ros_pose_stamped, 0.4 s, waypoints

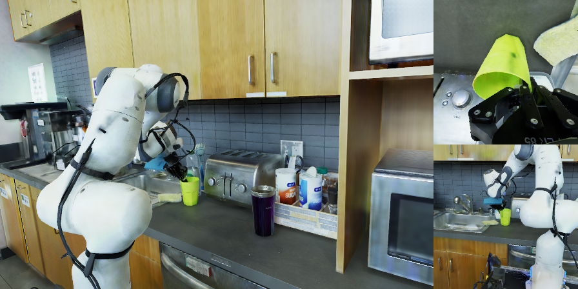R 610 386 98, 45 -11 -89, 6 99 -9, 9. Camera -253 -549 488, 75 63 -17, 64 -77 -5
pose: {position: {x: 0.6102, y: 0.3863, z: 0.0977}, orientation: {x: 0.020, y: 0.971, z: -0.052, w: 0.232}}
gripper: {position: 0.0086}

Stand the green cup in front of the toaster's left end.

pose: {position: {x: 0.5962, y: 0.3835, z: 0.1143}, orientation: {x: 0.022, y: 0.971, z: -0.054, w: 0.231}}
gripper: {position: 0.0001}
